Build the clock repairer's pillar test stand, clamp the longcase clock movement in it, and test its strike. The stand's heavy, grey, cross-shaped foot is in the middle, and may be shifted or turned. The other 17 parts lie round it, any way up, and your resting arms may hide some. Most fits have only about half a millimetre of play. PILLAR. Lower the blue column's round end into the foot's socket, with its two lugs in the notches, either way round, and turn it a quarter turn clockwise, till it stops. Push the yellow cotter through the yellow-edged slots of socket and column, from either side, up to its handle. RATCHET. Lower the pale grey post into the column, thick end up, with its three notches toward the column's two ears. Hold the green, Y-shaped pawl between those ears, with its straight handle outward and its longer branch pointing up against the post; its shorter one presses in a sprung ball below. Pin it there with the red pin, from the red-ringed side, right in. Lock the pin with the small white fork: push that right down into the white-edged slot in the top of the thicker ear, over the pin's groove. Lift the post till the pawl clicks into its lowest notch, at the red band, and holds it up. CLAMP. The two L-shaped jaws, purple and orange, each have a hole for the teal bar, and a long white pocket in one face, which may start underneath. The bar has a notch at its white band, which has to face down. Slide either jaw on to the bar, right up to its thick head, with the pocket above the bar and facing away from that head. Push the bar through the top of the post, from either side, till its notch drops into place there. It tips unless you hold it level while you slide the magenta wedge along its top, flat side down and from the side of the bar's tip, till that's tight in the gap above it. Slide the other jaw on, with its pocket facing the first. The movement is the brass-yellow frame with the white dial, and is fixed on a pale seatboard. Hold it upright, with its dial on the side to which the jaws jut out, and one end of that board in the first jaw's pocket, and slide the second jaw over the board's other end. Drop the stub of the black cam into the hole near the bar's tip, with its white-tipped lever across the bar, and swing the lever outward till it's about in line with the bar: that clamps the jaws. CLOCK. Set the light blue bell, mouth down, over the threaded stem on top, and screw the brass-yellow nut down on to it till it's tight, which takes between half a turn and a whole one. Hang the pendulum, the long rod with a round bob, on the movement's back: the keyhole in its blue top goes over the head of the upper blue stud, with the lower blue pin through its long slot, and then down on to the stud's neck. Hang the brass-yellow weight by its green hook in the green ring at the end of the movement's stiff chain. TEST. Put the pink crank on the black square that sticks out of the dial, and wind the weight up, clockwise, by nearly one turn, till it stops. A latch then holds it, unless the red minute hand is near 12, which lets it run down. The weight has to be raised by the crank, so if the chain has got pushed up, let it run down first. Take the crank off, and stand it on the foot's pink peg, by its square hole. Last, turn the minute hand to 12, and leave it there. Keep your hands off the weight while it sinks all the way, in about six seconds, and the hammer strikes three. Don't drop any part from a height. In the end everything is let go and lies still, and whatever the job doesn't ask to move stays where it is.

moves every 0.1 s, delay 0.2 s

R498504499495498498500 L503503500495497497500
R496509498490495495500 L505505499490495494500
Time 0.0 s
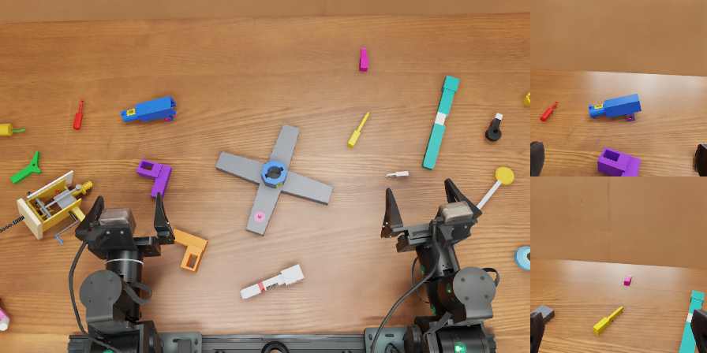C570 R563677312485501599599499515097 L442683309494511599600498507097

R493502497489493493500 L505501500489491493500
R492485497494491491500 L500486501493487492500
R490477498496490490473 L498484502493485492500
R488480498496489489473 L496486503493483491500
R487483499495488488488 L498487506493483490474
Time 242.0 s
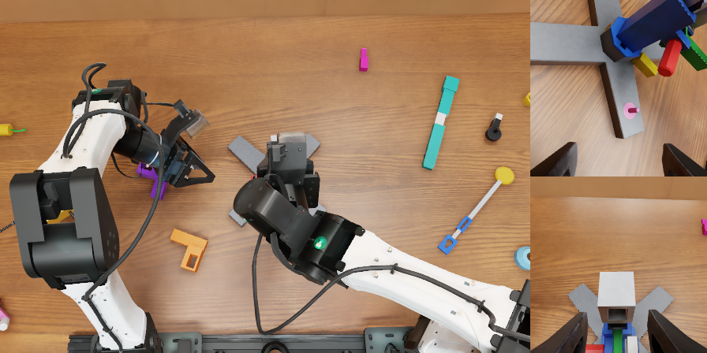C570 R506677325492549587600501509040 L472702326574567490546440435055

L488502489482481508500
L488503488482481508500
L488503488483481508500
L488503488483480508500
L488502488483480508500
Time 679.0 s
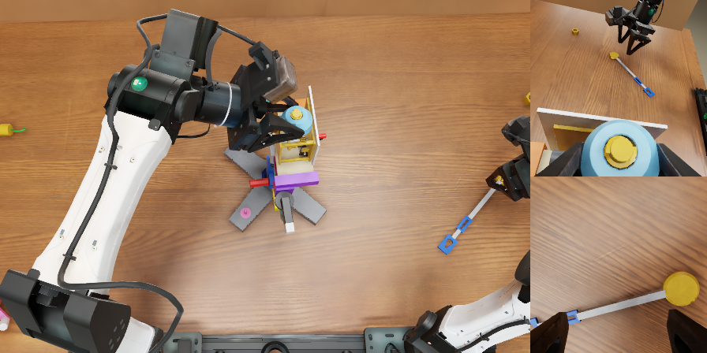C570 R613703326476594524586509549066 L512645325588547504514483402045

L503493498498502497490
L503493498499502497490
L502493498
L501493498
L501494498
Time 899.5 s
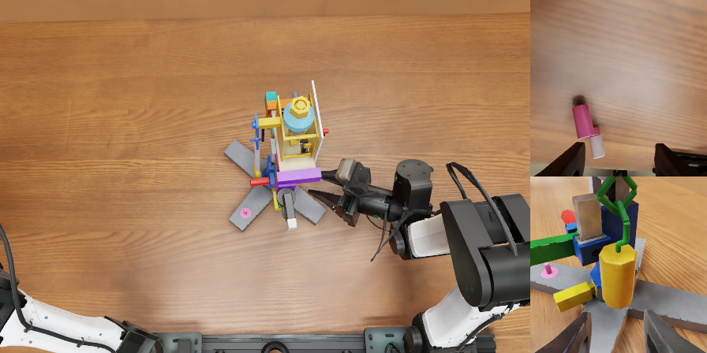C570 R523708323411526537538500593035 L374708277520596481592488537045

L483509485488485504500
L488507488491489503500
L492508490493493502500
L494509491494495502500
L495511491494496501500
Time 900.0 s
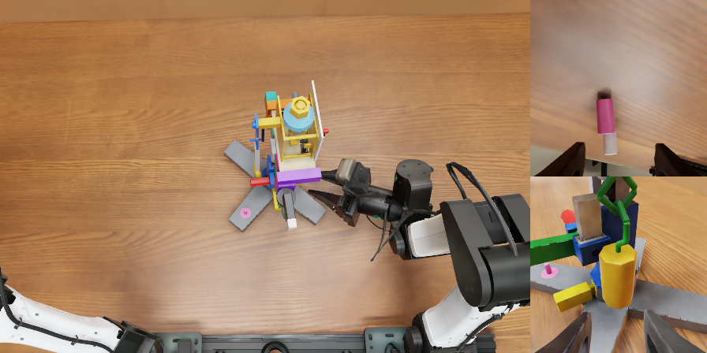C570 R523708323411526537538500593035 L369710274521595476585495553045

L496513491494497501500
L497515490494497501500
L498516489494497500500
L501514489494497499500
L501512491495498498500
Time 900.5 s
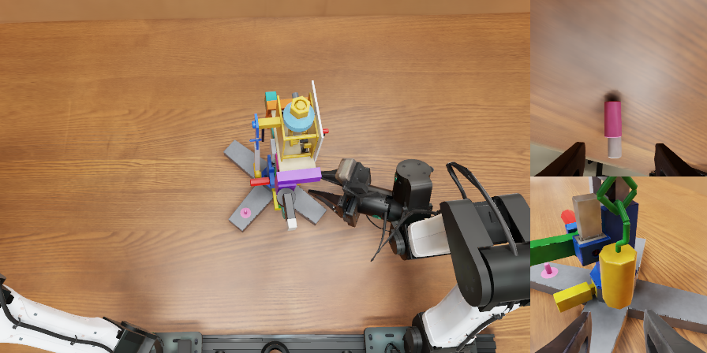C570 R523708323411526537538500593035 L368712273519595474583498556045

L501510492496499499500
L501509493496500499500
L501509493496500498500
L501508493496500498500
L501507494496500499500
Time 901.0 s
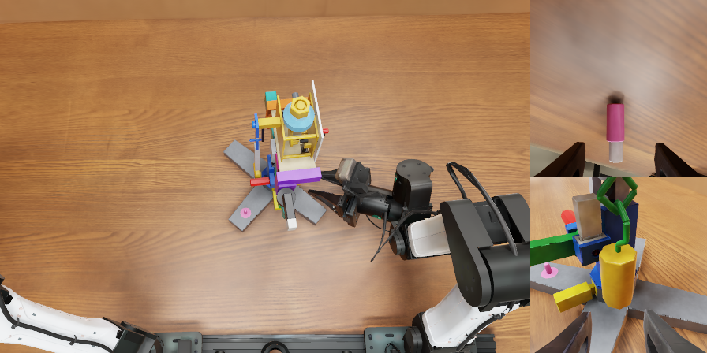C570 R523708323411526537538500593035 L368713272520594474582499558045

L501504496
L500502498
hold
hold
hold
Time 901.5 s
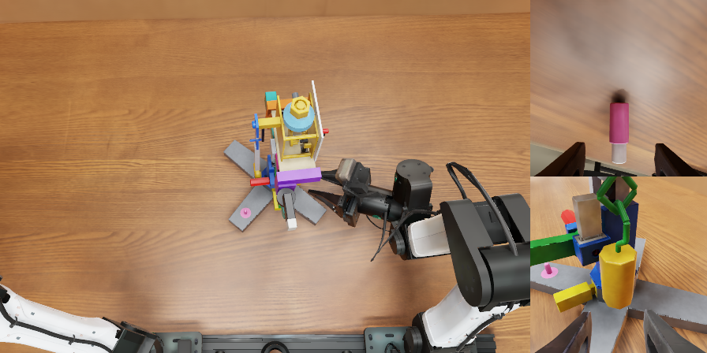C570 R523708323411526537538500593035 L368715270521593470582500558045

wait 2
L501508498
L503515496
L505515494
L505513493
L504511494
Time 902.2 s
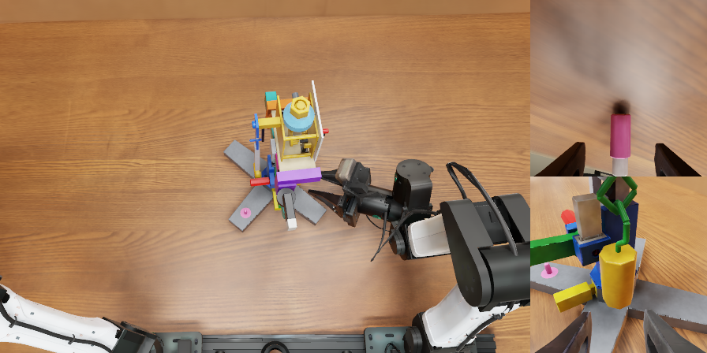C570 R523708323411526537538500593035 L368718270520593471582501558045

L504510494
L504509495
L502506496
L502506496
L502507496
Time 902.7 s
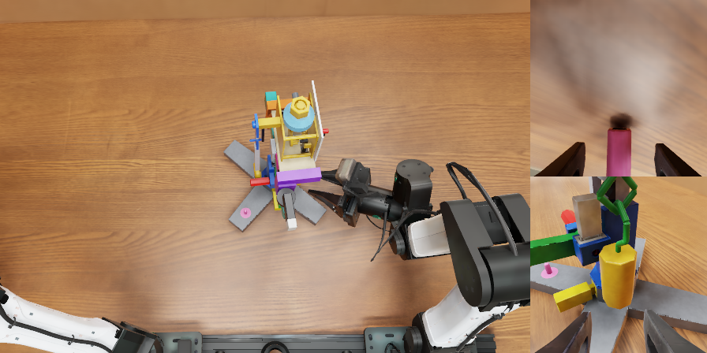C570 R523708323411526537538500593035 L369723268520593470581501559045

L503508495
L503506496
L502503497
L501501498
L501501498
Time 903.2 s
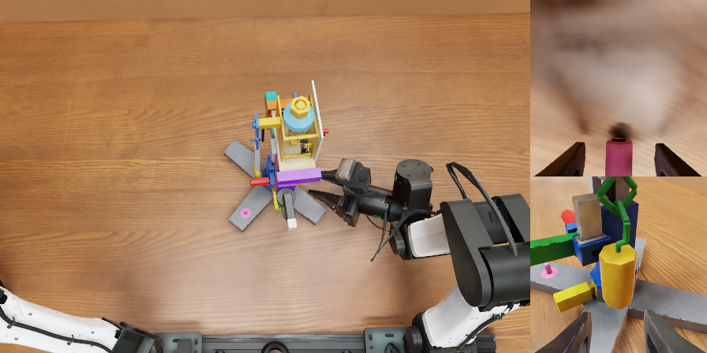C570 R523708323411526537538500593035 L370725267521593470581501559045

L501501498
hold
hold
hold
hold
hold
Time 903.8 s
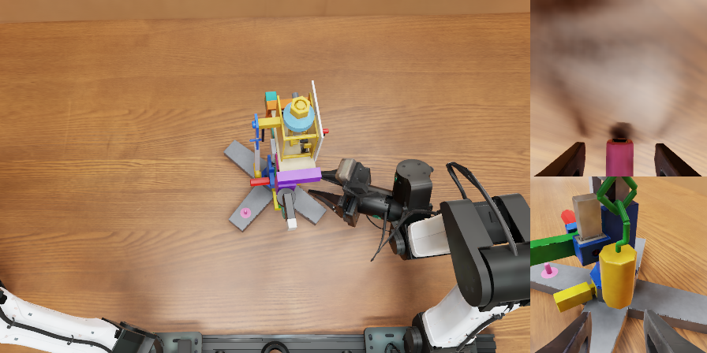C570 R523708323411526537538500593035 L370726267521593470582500558045

L500500500500499500460
L500500500500499500460
L500500500500499500479
L500500500500499500486
L500500500500499500486
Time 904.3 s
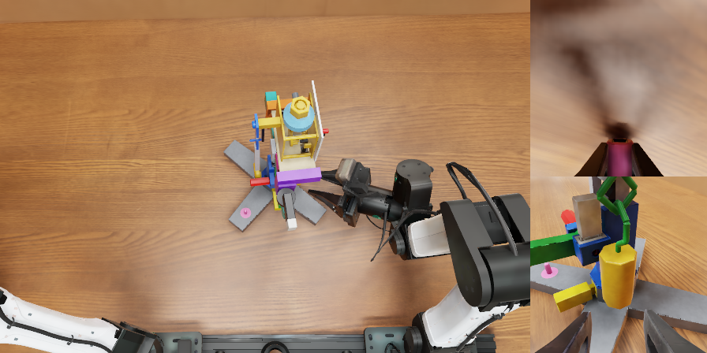C570 R523708323411526537538500593035 L370726267521593470582500558015

L500500500500499500486
L500494500
L500488501
L499483501
L497478502
L493480504501499504490
L491483504502499505490
L492485504502499505490
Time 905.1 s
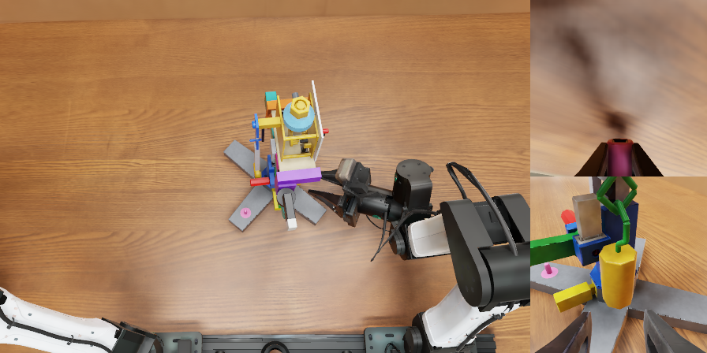C570 R523708323411526537538500593035 L372724266524592469582498558015

L492485504502499505490
L492485504502499505490
L492485504502499505490
L493486504502500504490
L495489503501500503490
L498495502
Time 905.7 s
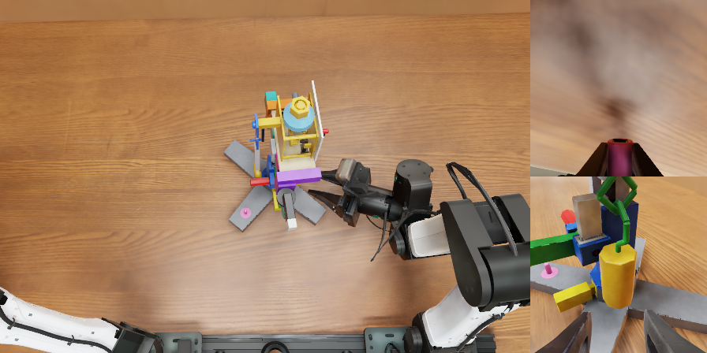C570 R523708323411526537538500593035 L371722266523592469581499558015

hold
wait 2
L510496502500498500490
L520492504500496500490
L529490504500494499490
L534493505500495498490
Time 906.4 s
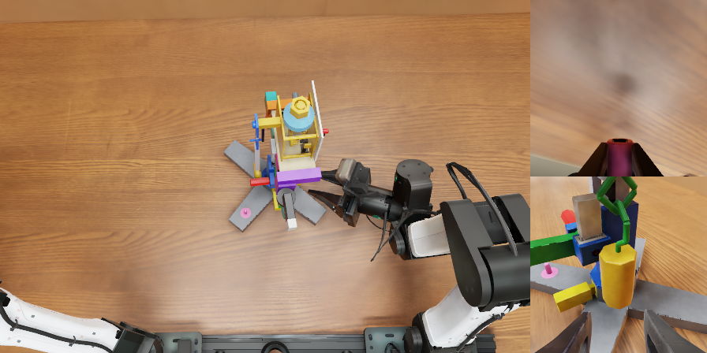C570 R523708323411526537538500593035 L370719267520593470580501559015

L537497506500495498490
L538498506500494497490
L537499507500494498490
L537500506501494498490
L538501506501495497490
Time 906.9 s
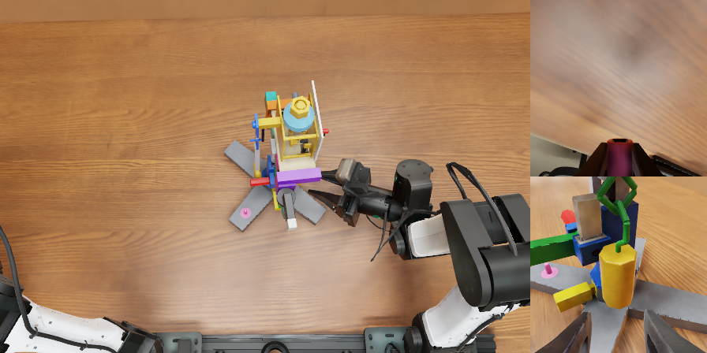C570 R523708323411526537538500593035 L381714268521594471576503564015

L537501506501495498490
L537502507500495498490
L538502506500494498490
L540502506500494497490
L543502506500494497490
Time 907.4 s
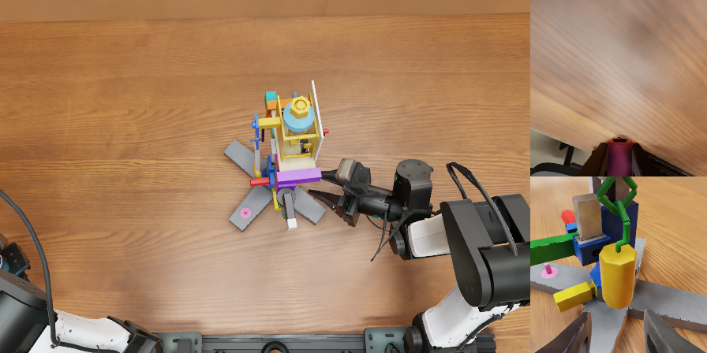C570 R523708323411526537538500593035 L394712269522594473573503568016

L547503506500493497490
L550503506500493497490
L540504504500493497490
L541504504500493497490
L545505503499493496490
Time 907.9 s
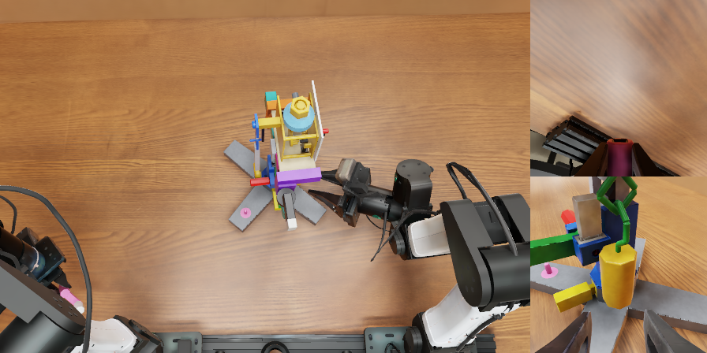C570 R523708323411526537538500593035 L408711272523594475570502572015

L542505503499494496490
L543505504499492496490
L546505503498492496490
L542505502498492496490
L543505502498491496490
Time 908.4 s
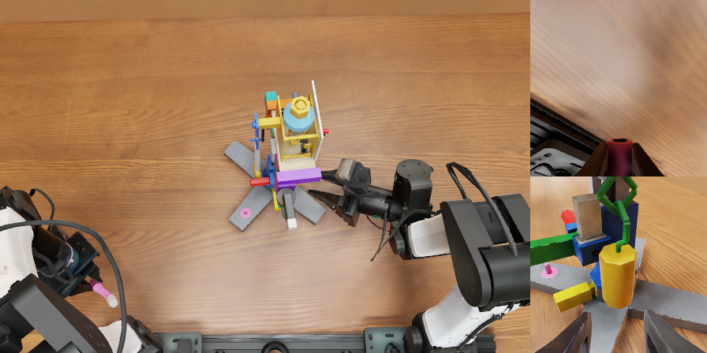C570 R523708323411526537538500593035 L424710274524595478566501576016

L546506502498491497490
L543507502498492497490
L544507502498490496490
L546508502497490496490
L549508501496490496490
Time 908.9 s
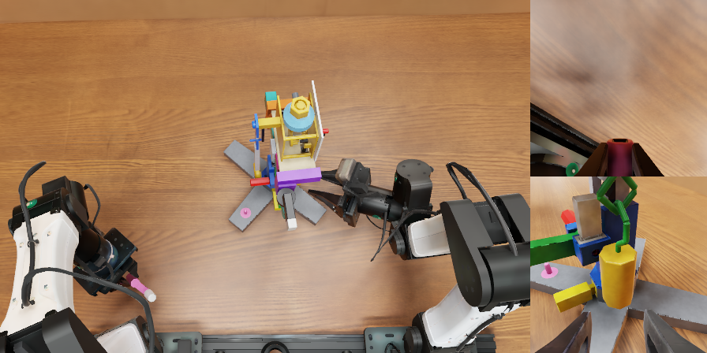C570 R523708323411526537538500593035 L440710277525595480562500579015

L549508500496488496490
L549509499495487497490
L549509498495487497490
L548511496494487497490
L547512495493486498490
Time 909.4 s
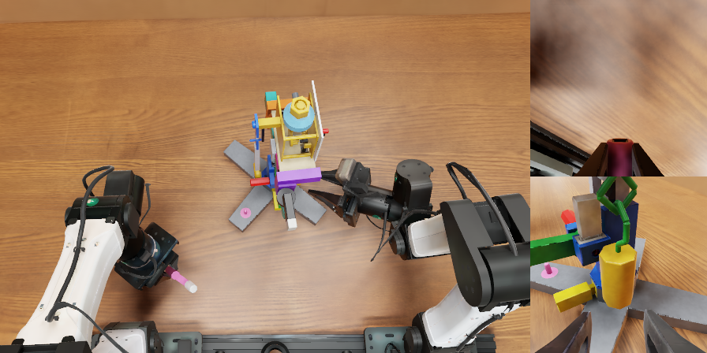C570 R523708323411526537538500593035 L458712280527595485558497582015

L545513494492486498490
L530512492491488499490
L525516490490488500490
L525518491491490500490
L525518490492491500490
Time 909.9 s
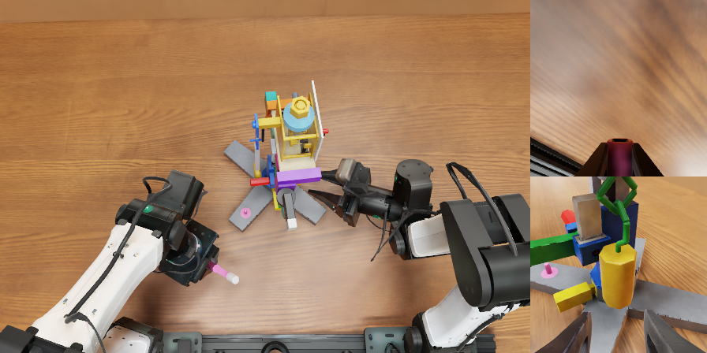C570 R523708323411526537538500593035 L474713283531594489550494587015

L520518489491492501490
L516517489492493502490
L510515489492495502490
L504516489493496502490
L500518490494498502490
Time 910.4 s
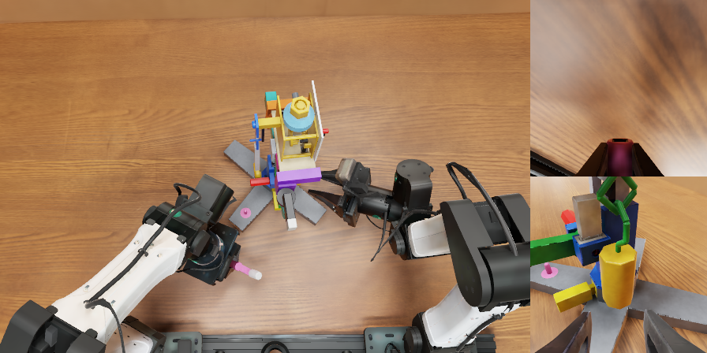C570 R523708323411526537538500593035 L485716284534594491541495591016

L499520489494500502490
L498521489494501502490
L499521489495501502490
L499520488495501502490
L498517488494501502490
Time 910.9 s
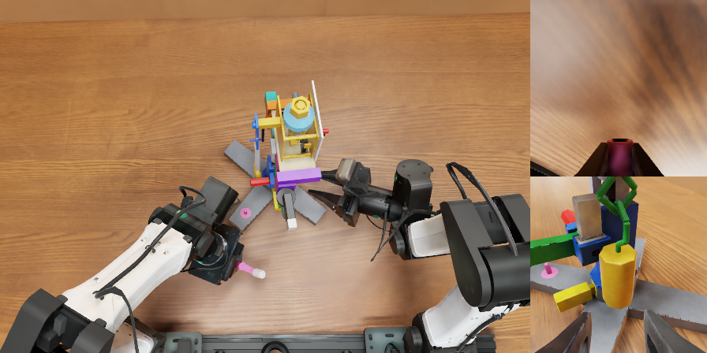C570 R523708323411526537538500593035 L486719284534594491538495593016

L497515488494501502490
L498513489495501502490
L498512489495501501490
L498511489495501501490
L497511489495501502490
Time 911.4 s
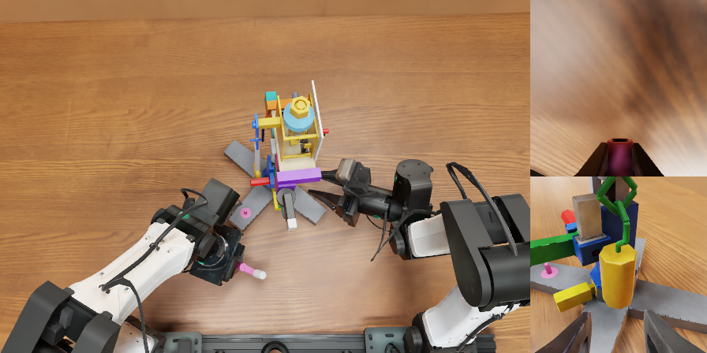C570 R523708323411526537538500593035 L486721284534594490537496593016

L498508491496501501490
L500505494
L501502497
L501501498
hold
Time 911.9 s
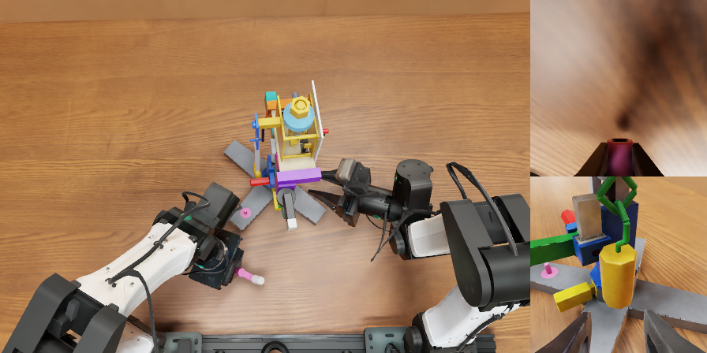C570 R523708323411526537538500593035 L485724282533594487538500593016

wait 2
L500502500
L500504500
L500505500501501501490
L499505500
L499503500
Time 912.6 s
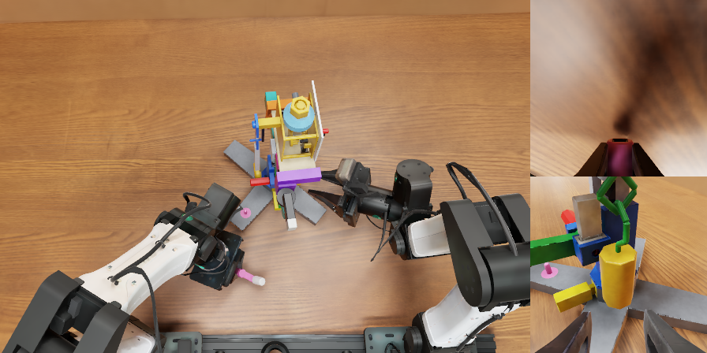C570 R523708323411526537538500593035 L486724282533593486538500592016

L498502500
L499501501
L498501501
L498501502
L498501501
L498501501
L499500502
L499500501
R510497508497506500513 L500500501500500500522
R521493517494511500513 L500500500500500500522
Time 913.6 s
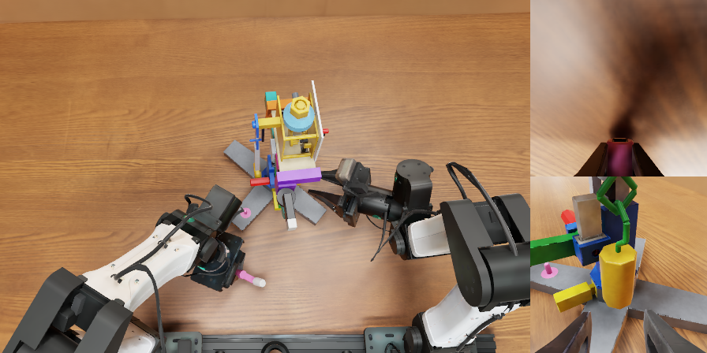C570 R523708323411526537538500593035 L486725281533593486539500592016

R519483528496513499506 L500500500500500500516
R512473536501512498500
R505468540503511498500
R504477529502509498500
R502477526502508498500
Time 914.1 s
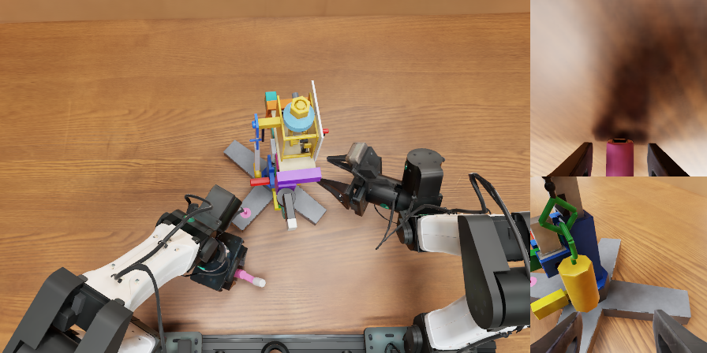C570 R528703330415529545548505588047 L486726281532594486539500592036

R500474526501508498500
R499464532504509498500
R499470526504507498500
R497470522504507498500
R497468521503507498500
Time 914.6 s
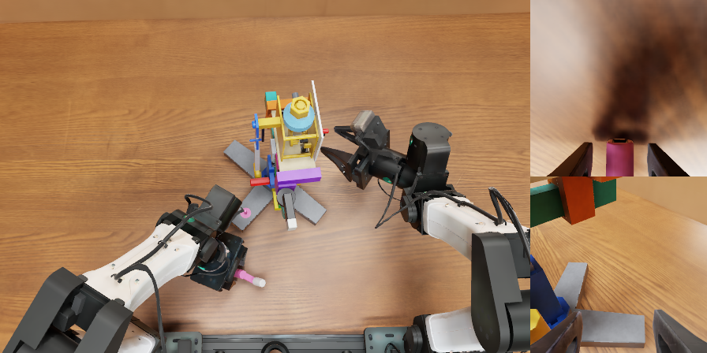C570 R530692341421530554557502582047 L486726281532594486539500592036

R496459525505508499500
R497465521505507499500
R496466518504507499500 L497493501
R496464517503508499500 L494486502
R495455519504509499500 L494480505
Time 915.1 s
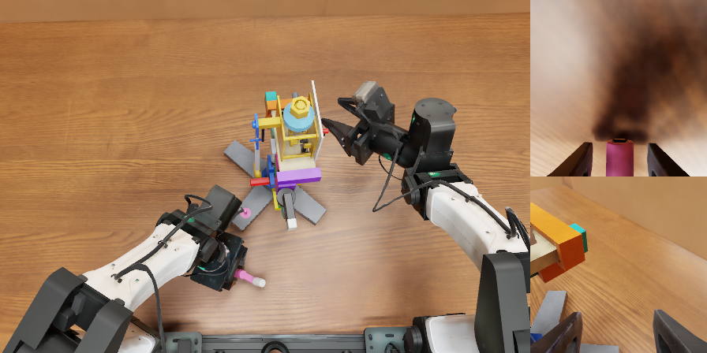C570 R529681348426530561563499577048 L486726281532594486539500592036

R496462515505507499500 L498480512504500498500
R496453515505509499500 L492472516506501497500
R494445515505511499500 L483465514506501497500
R493436512507512499500 L474468516510502495500
R495436508507512499500 L469476517512503494500
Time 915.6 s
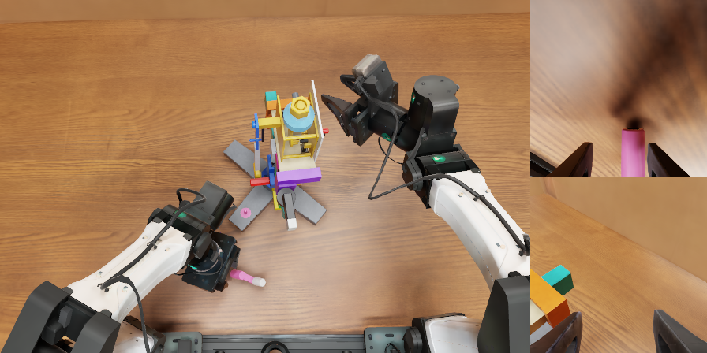C570 R528668354432531567570498572048 L481720279530594483537505593036

R497445504505512499500 L465483512511505495500
R498462504504509499500 L476488507509506496500
R493465498504507499500 L476493505509507496500
R488465491503506499500 L470498502508506496500
R483457486504505499500 L464501500508506496500
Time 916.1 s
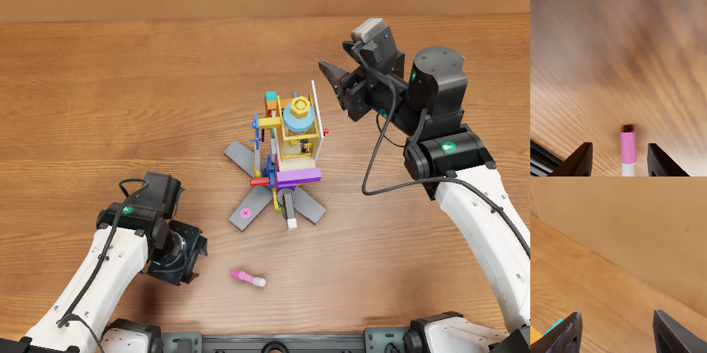C570 R525648355440528575576493564048 L468713284534594493535495594036

R488460490505505500500 L475500498507508496500
R488461489507503500500 L476501499508509497500
R485466487507501499500 L472504499509507497500
R480463483508498498500 L466507499509506497500
R485468487507499498500 L477505498507507497500
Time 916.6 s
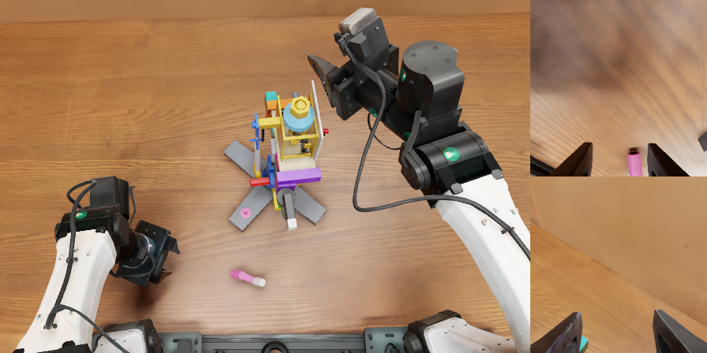C570 R519636350442527577578490562048 L454715285536593500534487593036

R481471485507497499500 L479504499508508497500
R474477482505494498500 L477504500510507498500
R467479478504491498500 L472506501511506498500
R476481485504494499500 L482503501510506498500
R474492486501494498500 L493501501507507498500
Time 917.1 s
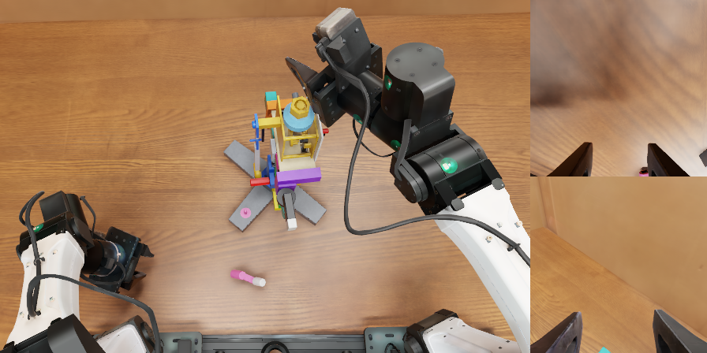C570 R510627342436525573573487568048 L442717284537593507534480592036

R469503484498492497500 L500499502505506498500
R462508481496490497500 L501499502504503498500
R470508489497493497500 L501498502503501498500
R470514490495493496500 L501498502503501498500
R468518488493493496500 L501498502
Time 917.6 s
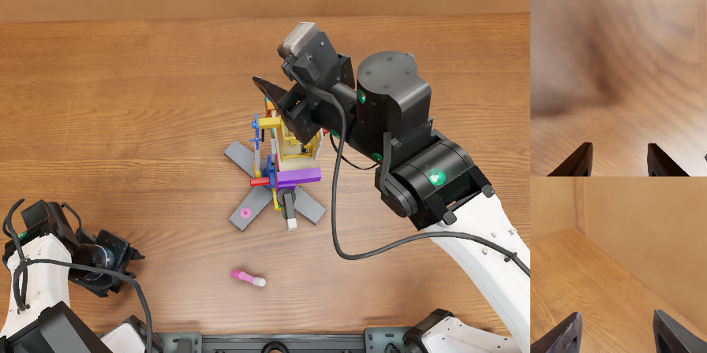C570 R499625334428527564564487576048 L438718284538592509539475589036

R462522484491491496500 L501499501
R471517489493494497500
R472519489492494497500
R470522486491493497500
R466526483490492496500
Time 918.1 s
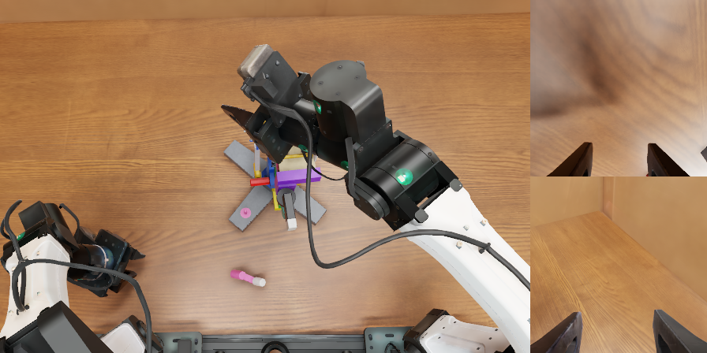C570 R489632328424537554555491583048 L439718284540591511539472588036

R467532482488493495500
R469534482488493494500
R471534482488494494500
R474537483488495493500
R477539483488496492500
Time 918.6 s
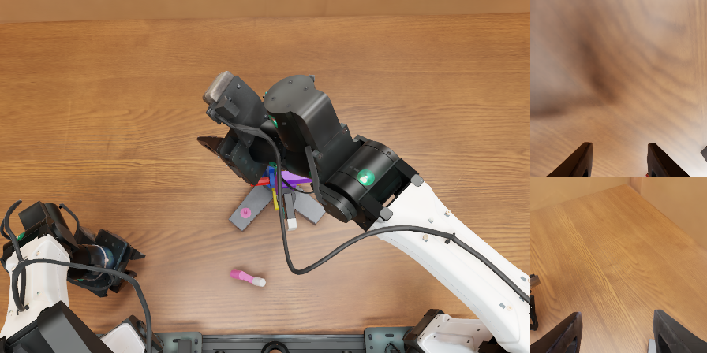C570 R479644320423549541547500588048 L439718284540591511539472588036

R480539485488496492500
R483541485488497491500
R486543485489498490500
R487545484489498489500
R490548484489499486500
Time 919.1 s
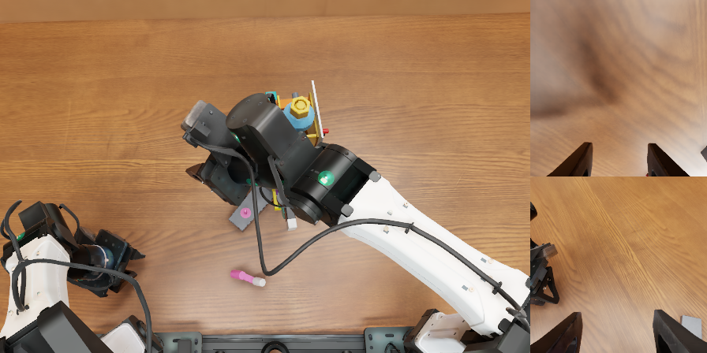C570 R474659314428563528544509589048 L439718284540591511539472588036

R493551484490499484500
R494547486492500485500
R497543487493500485500
R500544486494500484500
R499542487495499485500
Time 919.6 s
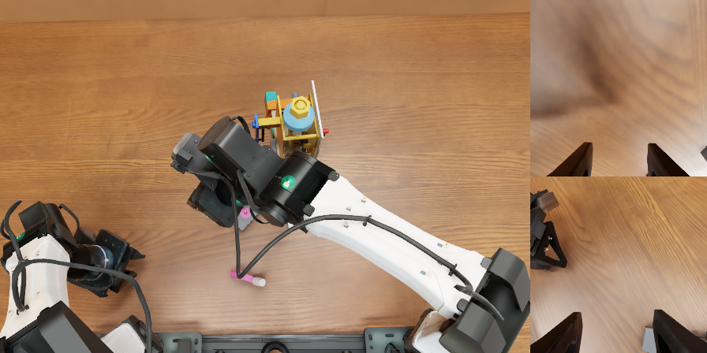C570 R472676307441579515544516589048 L439718284540591511539472588036

R501541485495499484500
R505543483495499482500
R504538485496499484500
R505537485496498483500
R509537483496498482500
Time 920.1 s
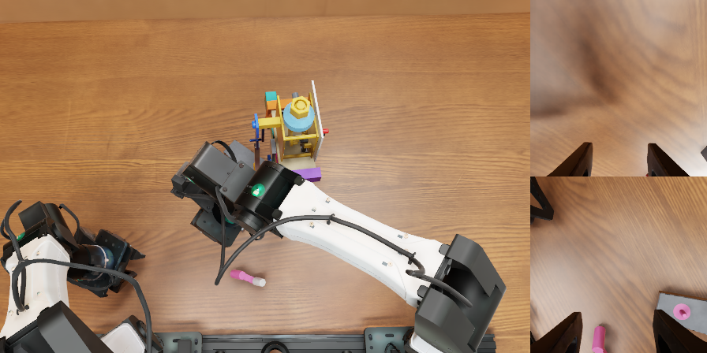C570 R476692299459591505546516587048 L439718284540591511539472588036

R507533486497498484500
R508531483498497483500
R509529483498496482500
R507525485499496485500
R505519485501495485500
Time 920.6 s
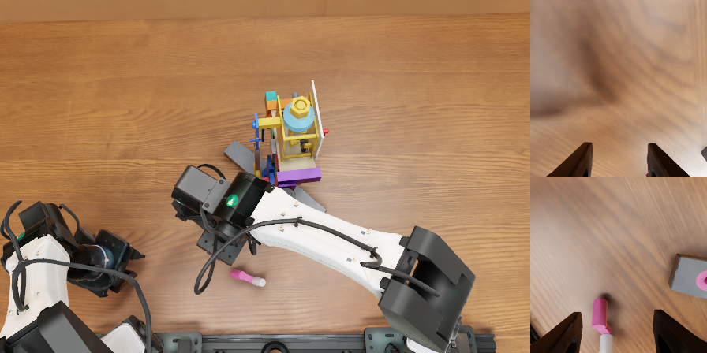C570 R480703293478598497547513587048 L439718284540591511539472588036

R505513485501494485500
R502511486502494487500
R501511489502495489500
R501512493503496491500
R500514495503497493500
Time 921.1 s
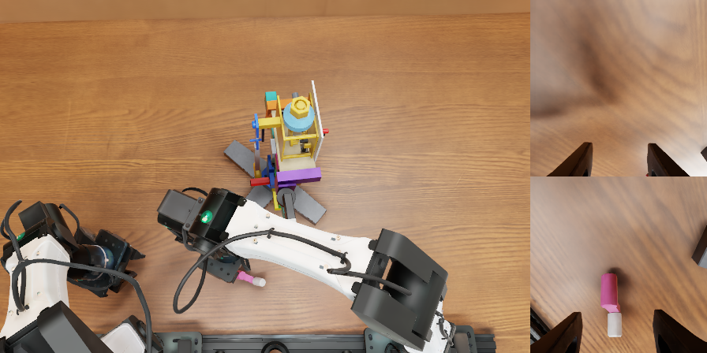C570 R484708285498600493543507590048 L439718284540591511539472588036

R500515496503497494500
R501516496502497494500
R502517495502497493500
R502516496501497494500
R502514497501498495500
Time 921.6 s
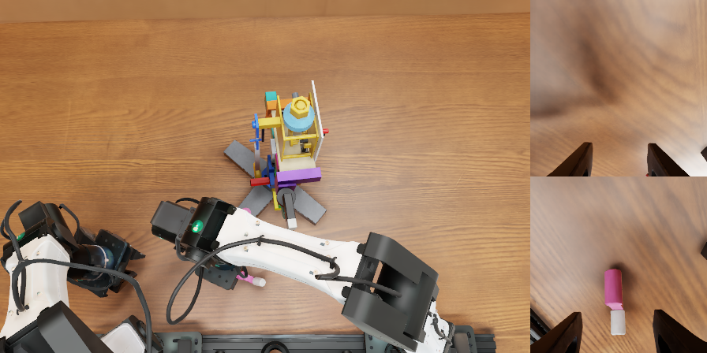C570 R484710283503600495541503591048 L439718284540591511539472588036

R502512498501498495500
R502511498501498495500
R501511498501498496500
R501511498502498496500
R501508498501499497500
R501505499
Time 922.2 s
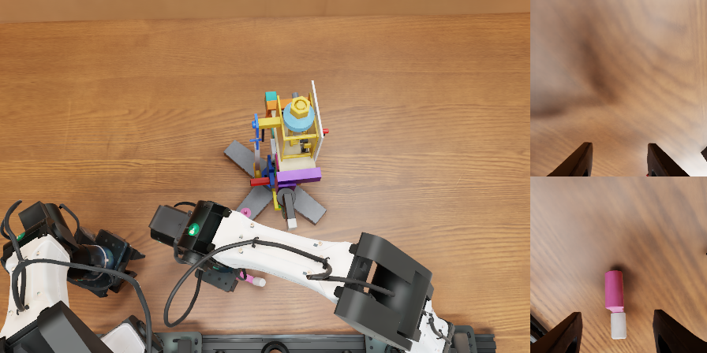C570 R484712282506600495540502592048 L439718284540591511539472588036

R500502501
hold
hold
hold
hold
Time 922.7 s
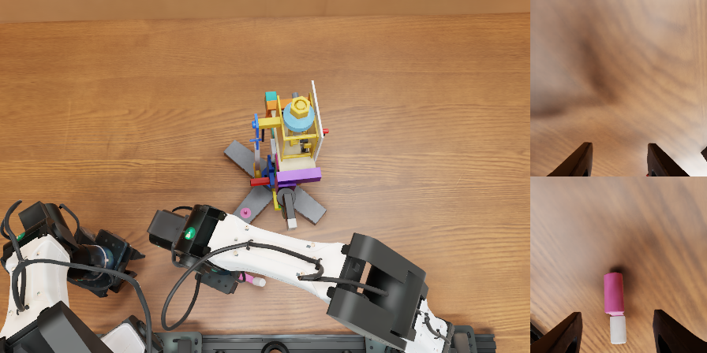C570 R485713282509600496539500592048 L439718284540591511539472588036

hold
R500508498500496500500
R500515497500494500500
R503516496500494499500
R507519495499494498500
R508519496499496498500
R507518496499496498500
R508517496499497497500
